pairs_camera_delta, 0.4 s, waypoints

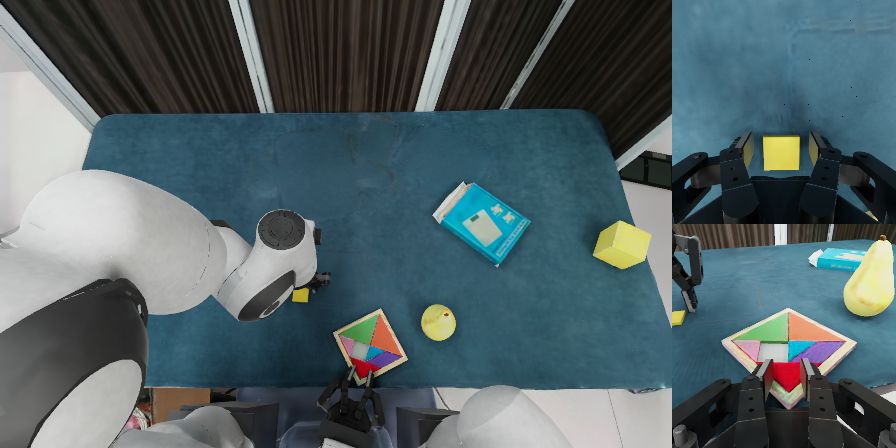R 49 312 780, 28 -62 73, 95 27 -14, 27. L -79 140 862, 0 40 91, 100 7 -3, 50. Camera 866, -1 -40 -91

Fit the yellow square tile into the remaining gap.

R: position x=+0 y=+21 z=+21 rotation rx=-4.7 ry=-0.9 rz=+0.9 grip=-1 | L: position x=-1 y=-1 z=+1 rotation rx=+0.0 ry=+0.2 rz=-0.5 grip=-4
